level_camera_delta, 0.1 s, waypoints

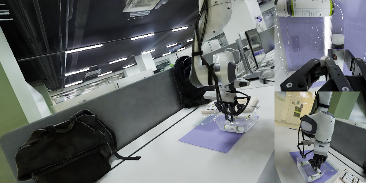R 386 348 705, -9 98 20, -43 -22 88, 23. Camera 377, -2 5 100, 93 38 0

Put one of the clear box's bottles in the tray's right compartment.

R500446488499502500477
